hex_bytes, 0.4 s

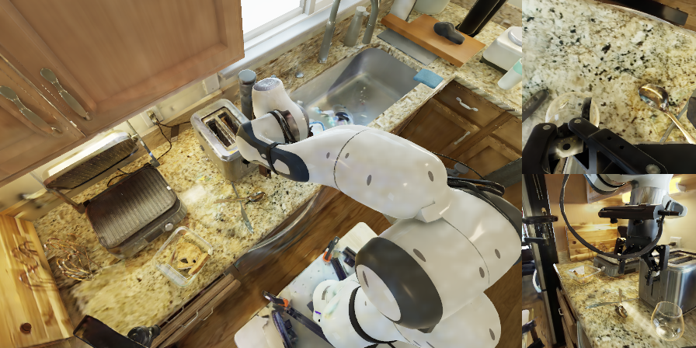R 56 755 415, 12 98 -14, -58 -4 -82, 88. Camera 938, 0 89 46, 100 0 0

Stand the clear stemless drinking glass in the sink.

6CF6378E786078B71F000
